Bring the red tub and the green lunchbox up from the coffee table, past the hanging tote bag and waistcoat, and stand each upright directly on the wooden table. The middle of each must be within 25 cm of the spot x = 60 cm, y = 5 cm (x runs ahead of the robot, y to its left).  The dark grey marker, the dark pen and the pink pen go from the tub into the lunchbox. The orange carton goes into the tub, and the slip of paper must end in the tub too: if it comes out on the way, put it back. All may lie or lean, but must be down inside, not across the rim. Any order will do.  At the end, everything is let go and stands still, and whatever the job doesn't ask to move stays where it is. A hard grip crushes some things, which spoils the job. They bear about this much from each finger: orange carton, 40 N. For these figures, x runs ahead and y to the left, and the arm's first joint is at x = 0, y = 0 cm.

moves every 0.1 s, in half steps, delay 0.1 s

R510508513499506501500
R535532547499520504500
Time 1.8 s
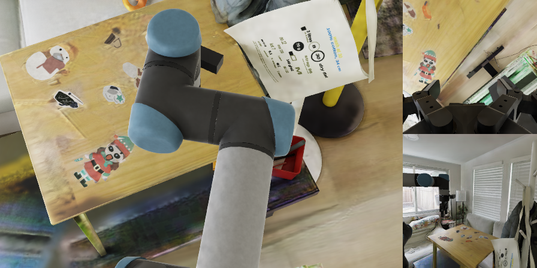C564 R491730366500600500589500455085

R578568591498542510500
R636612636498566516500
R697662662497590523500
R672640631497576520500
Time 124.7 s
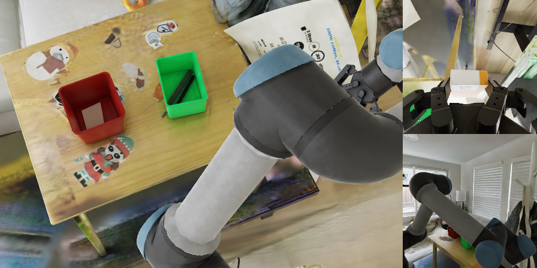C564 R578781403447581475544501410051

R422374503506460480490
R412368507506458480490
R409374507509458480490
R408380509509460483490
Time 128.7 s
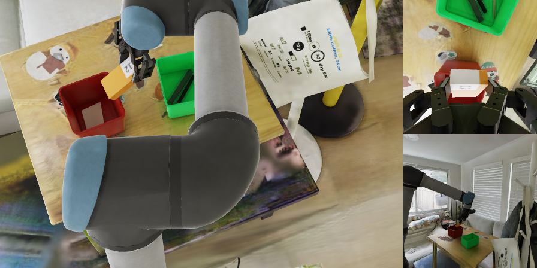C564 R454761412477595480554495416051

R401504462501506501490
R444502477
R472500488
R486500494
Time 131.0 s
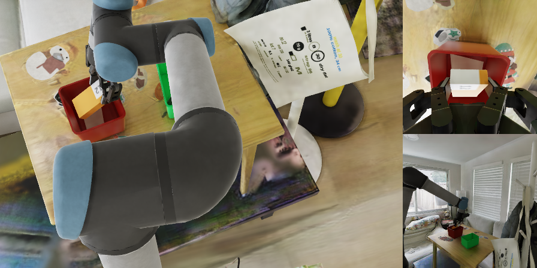C564 R441774407476595482552496415051

R501552499
R501554499
R501554499
R501554499
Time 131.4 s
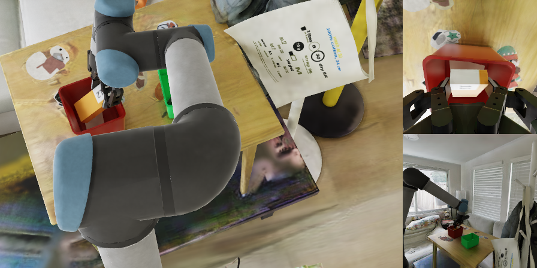C564 R441780407476595482552496415051

R501544499
R501540499
R501534499
R501528499
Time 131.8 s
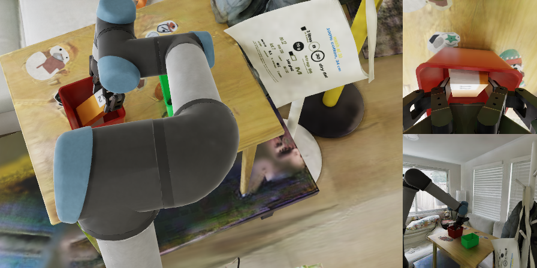C564 R441785407476595482552496415051

R501522499
R501516499497500500514
R501512499497500500511
R501510499499500501511
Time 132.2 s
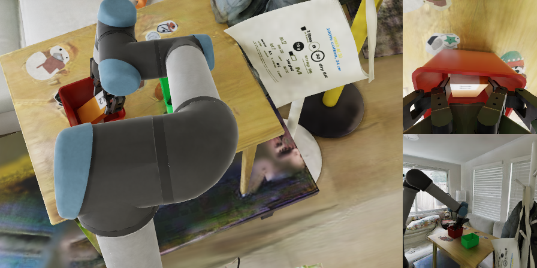C564 R441787407476595481552496415051

R503508500500500500511
R501506501500500500508
R503506500
R503504500
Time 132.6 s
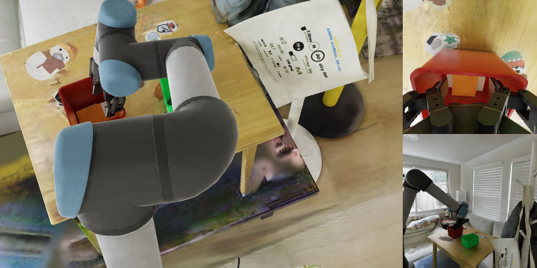C564 R441787407476595481552496415062

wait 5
R500494500
R499490501
R499480501
R499468501
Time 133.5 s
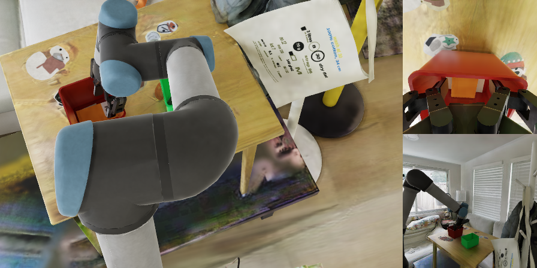C564 R442788407476595481552496415062

R499446501500500500524
R500428503500500500524
R500400503500500500524
R500378503501500501524
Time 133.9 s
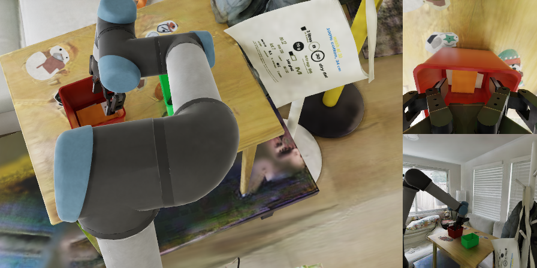C564 R442782407476595480552495415074

R500368503501500501511
R499368501
R499380501
R499394501
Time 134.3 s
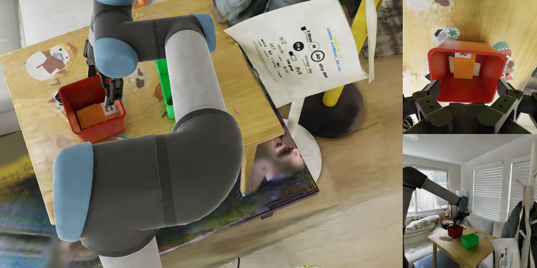C564 R442767407476595480552495415085

R499414501
R499432501
R499452501
R499468501
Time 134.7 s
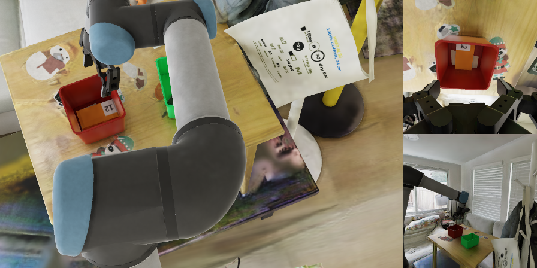C564 R442759407476595480552495415085

R497480503
R497486503
R499490501
R499494501
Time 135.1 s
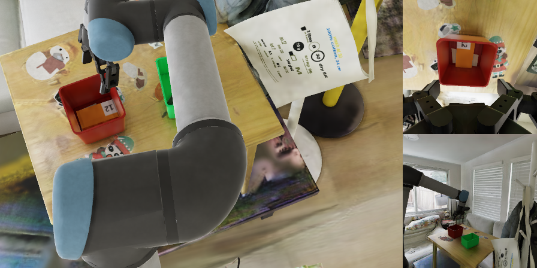C564 R442756407476595481552496415085

hold
hold
hold
hold
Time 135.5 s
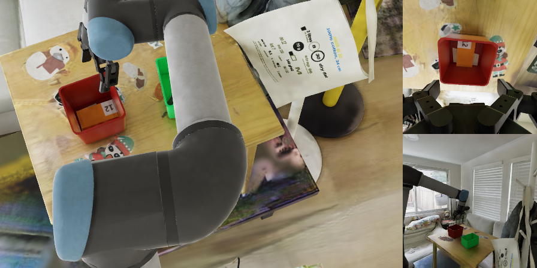C564 R442756407476595481552496415085

hold
hold
hold
hold
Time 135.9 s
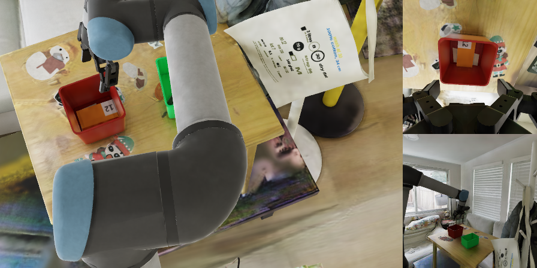C564 R442756407476595481552496415085

hold
hold
hold
hold
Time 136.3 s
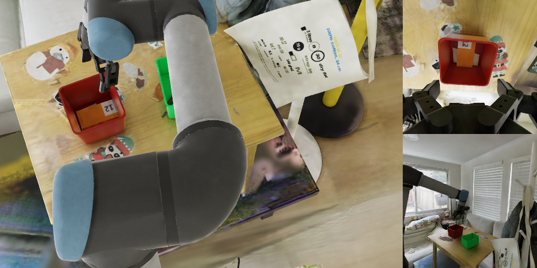C564 R442756407476595481552496415085

hold
hold
hold
hold
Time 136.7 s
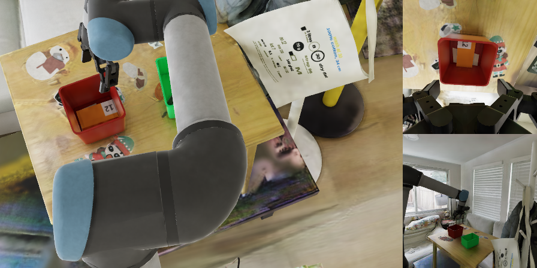C564 R442756407476595481552496415085

done
